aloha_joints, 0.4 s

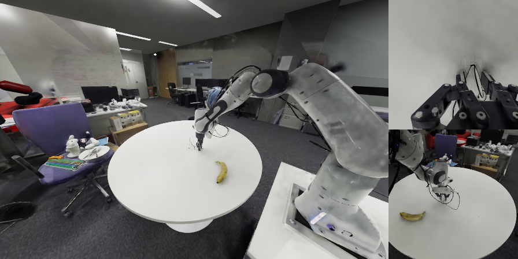R joints -12 49 8 -92 -10 141 -23, 679 -50 12, -1 0 -100, -41 91 0, 33. Camera 168 542 571, 63 -64 -44, -72 -70 0
[-0.204, 0.858, 0.148, -1.612, -0.178, 2.469, -0.406, 0.38]

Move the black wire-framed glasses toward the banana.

[-0.231, 0.838, 0.178, -1.650, -0.216, 2.482, -0.551, 0.19]
